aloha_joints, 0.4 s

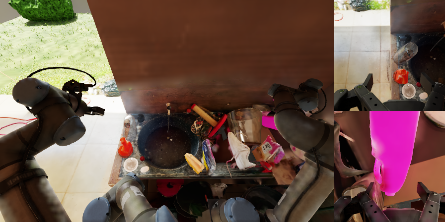R joints -122 -130 -65 -72 93 75, 578 -808 129, 6 2 -100, -95 30 -5, 80. L joints -45 -52 -111 -84 71 40, 371 356 420, 48 2 -87, 0 -100 -2, 88. Camera -42 -2 911, 66 1 -75, 0 -100 -1
[-0.794, -0.916, -1.937, -1.468, 1.237, 0.701, 1.00, -2.134, -2.265, -1.142, -1.261, 1.617, 1.300, 0.92]

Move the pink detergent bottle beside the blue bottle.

[-0.794, -0.916, -1.937, -1.468, 1.237, 0.701, 1.00, -2.134, -2.268, -1.156, -1.245, 1.623, 1.308, 0.92]
